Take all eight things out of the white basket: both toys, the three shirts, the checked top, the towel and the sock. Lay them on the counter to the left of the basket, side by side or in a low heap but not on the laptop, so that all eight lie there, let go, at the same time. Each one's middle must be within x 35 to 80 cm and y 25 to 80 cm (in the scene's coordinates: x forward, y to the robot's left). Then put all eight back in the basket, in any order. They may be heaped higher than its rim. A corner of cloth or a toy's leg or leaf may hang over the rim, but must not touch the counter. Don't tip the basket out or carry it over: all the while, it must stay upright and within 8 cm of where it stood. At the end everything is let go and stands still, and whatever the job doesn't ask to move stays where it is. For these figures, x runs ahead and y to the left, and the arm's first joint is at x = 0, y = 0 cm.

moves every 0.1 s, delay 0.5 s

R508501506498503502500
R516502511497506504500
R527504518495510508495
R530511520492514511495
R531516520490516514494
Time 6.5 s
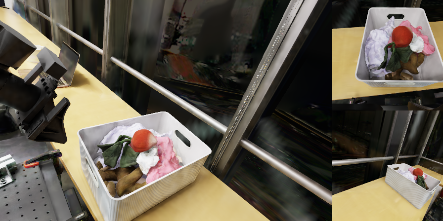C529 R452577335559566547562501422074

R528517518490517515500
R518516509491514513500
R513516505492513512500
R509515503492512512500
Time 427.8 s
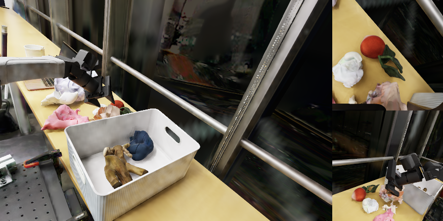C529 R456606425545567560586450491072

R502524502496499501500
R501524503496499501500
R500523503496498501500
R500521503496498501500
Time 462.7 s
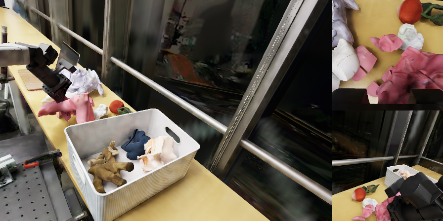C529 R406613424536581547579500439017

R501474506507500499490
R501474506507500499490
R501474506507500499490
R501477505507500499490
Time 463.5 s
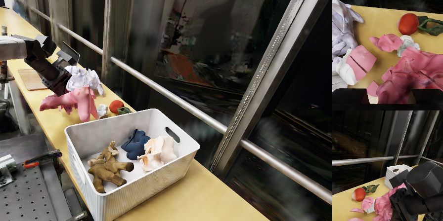C529 R407606425537577551579502439017

R500510502
R500510502
R500510501
R499510501
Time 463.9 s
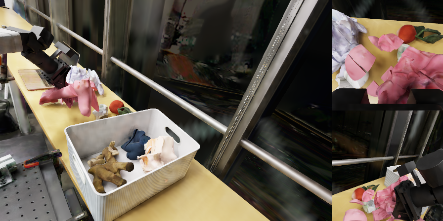C529 R407598426538574556579505439016

R499510500
R500510500
R500510500
R500509499
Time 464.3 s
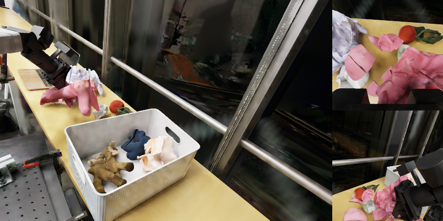C529 R408598426539573556579505439016

R500506499
R500502499
hold
hold
R500490494501500500490
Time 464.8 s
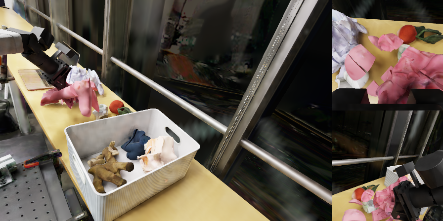C529 R408599427539574556579505439016

R501480489502500499490
R502464483503500498490
R502441480507499497490
R504417476511499495490
R503425479511499495490
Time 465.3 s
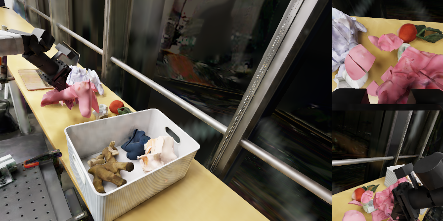C529 R408601427539574555579504439016

R505426475510499495490
R511436470507501495490
R517440464505502495490
R526449460503504495490
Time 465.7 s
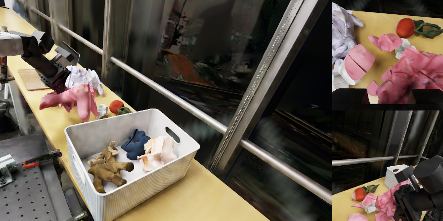C529 R407600423539575553579503439016

R533455458502506496490
R534462461502506497490
R535473464501507498490
R536481466500507498490
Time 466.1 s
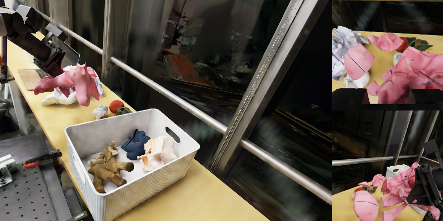C529 R409580418542567561579507439016

R534485468499507499490
R535484469500507499490
R536483468501507499490
R533482469502507499490
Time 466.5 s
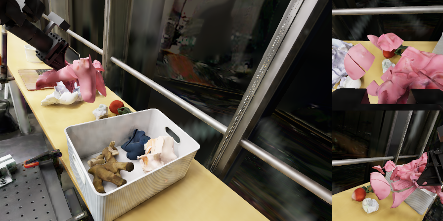C529 R420569409549564560573508432016

R533480470503507499490
R533479472503506499490
R531479474504506499490
R532480474504506500490
